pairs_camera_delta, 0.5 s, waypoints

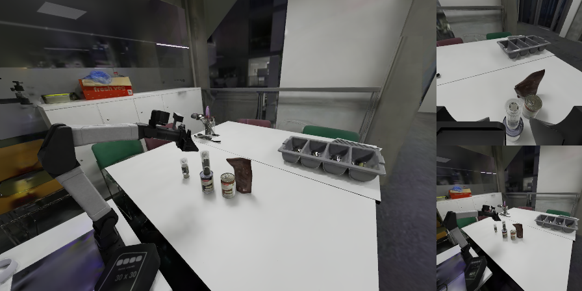R -121 9 756, 86 14 50, 43 34 -84, 74. Camera 586, -6 -91 -41

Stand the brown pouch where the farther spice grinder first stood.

position x=+107 y=-11 z=+2 rotation rx=+0.4 ry=+22.1 rz=+13.4 grip=-1
